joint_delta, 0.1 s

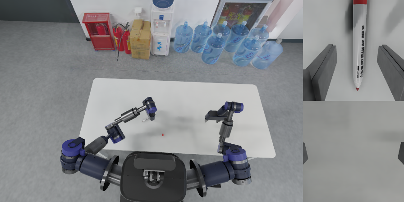R joints 119 -69 -67 -106 14 139 -5, 421 -463 93, 2 3 -100, 3 -100 -3, 90. L joints 39 100 -46 -71 -30 111 -6, 458 59 42, 1 0 -100, -87 -50 -1, 40. Camera -95 7 1405, 46 3 -89, 5 -100 0

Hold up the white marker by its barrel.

L508493501489499498498499
